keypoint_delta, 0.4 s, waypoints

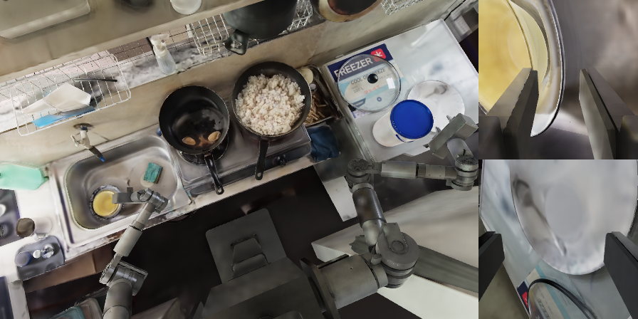R 827 985 354, 37 65 67, -30 76 -57, 50. L -565 1280 61, -62 78 -4, 78 62 4, 20. Camera 1353, 0 98 20, 100 0 0

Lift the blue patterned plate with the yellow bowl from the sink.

L486550500472481495485480496
